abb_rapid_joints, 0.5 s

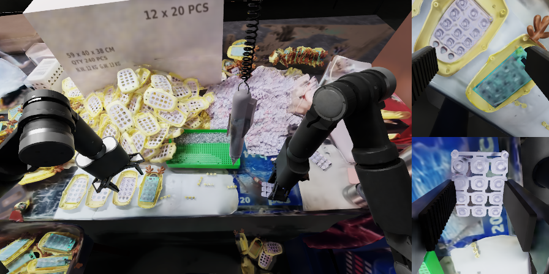R joints -53 86 69 -92 21 126 126, 460 -197 57, -3 2 -100, -99 15 4, 42. L joints -126 -84 144 -104 -33 116 -105, 474 226 61, 5 1 -100, 67 -75 3, 73. Camera 262 -34 597, 57 5 -82, 4 -100 -4
T_ROB_R: MoveAbsJ [-53.1,86.3,68.7,-92.5,21.3,126.0,126.5], vmax, fine, tool0;
T_ROB_R: g_MoveTo 42.2;
T_ROB_L: MoveAbsJ [-125.5,-83.8,144.0,-104.0,-32.5,116.4,-105.3], vmax, fine, tool0;
T_ROB_L: g_MoveTo 73.0;

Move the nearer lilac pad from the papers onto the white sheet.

T_ROB_R: MoveAbsJ [-51.8,95.4,53.1,-91.8,28.0,116.9,144.9], vmax, fine, tool0;
T_ROB_R: g_MoveTo 36.0;
T_ROB_L: g_MoveTo 74.8;
